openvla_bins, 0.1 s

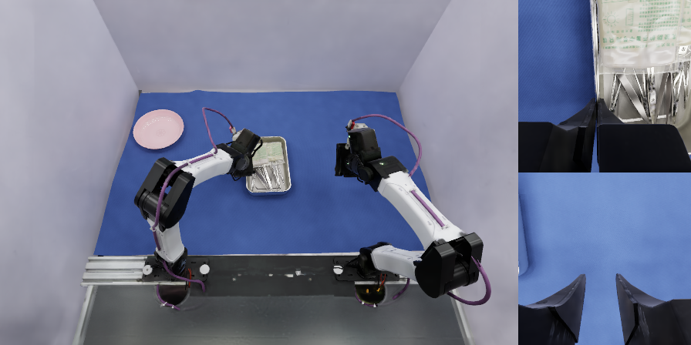R 275 -17 932, -3 -21 98, 100 -1 3, 38. L -47 0 1046, 11 1 99, 99 -10 -11, 4. Camera 952, 2 -49 -87

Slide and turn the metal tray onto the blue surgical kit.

128 128 128 128 128 128 112 128 127 128 129 128 127 128
